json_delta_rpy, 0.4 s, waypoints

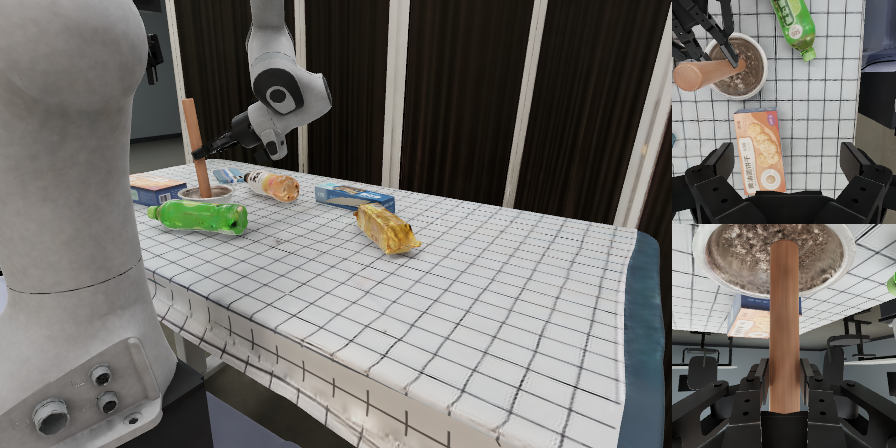R 432 173 139, -44 79 -43, -88 -48 1, 25. L 331 254 295, 0 -3 -100, -100 -3 0, 85. Camera -121 -656 310, 74 58 -35, 62 -79 0

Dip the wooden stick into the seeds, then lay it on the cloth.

{"right": {"position": {"x": 3.9, "y": 2.9, "z": -17.8}, "rotation": {"roll": 0.2, "pitch": -0.9, "yaw": 1.0}, "grip": 0.00}}
